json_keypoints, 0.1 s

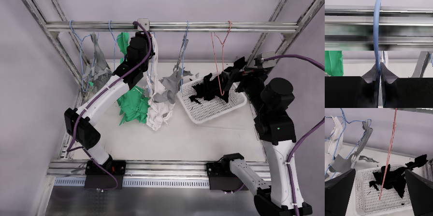R 266 -251 458, 97 24 -1, 24 -97 -1, 88. L 470 93 426, 100 -3 -1, -3 -100 4, 4. Camera -178 4 957, 50 2 -87, 2 -100 -1
{"right": {"points": [149.8, -279.3, 459.0, 253.3, -198.0, 458.6, 279.2, -303.0, 457.7]}, "left": {"points": [349.8, 95.7, 427.4, 469.5, 80.6, 426.2, 470.1, 104.7, 425.3]}}

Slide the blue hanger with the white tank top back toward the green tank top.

{"right": {"points": [149.8, -279.3, 459.0, 253.4, -198.0, 458.6, 279.3, -303.2, 457.5]}, "left": {"points": [348.1, 114.0, 426.0, 468.0, 102.9, 424.2, 468.2, 122.9, 424.2]}}
